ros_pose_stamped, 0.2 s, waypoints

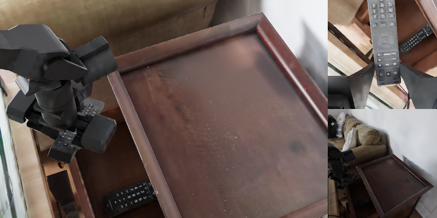R 186 57 333, -7 -2 -100, 75 -66 -4, 42. Camera 236 -339 1013, 18 50 -85, 94 -34 0
pose: {position: {x: 0.1857, y: 0.0574, z: 0.3334}, orientation: {x: -0.911, y: -0.410, z: 0.035, w: 0.007}}
gripper: {position: 0.0416}

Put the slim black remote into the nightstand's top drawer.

pose: {position: {x: 0.1890, y: 0.0573, z: 0.3220}, orientation: {x: -0.916, y: -0.387, z: 0.100, w: -0.028}}
gripper: {position: 0.0000}
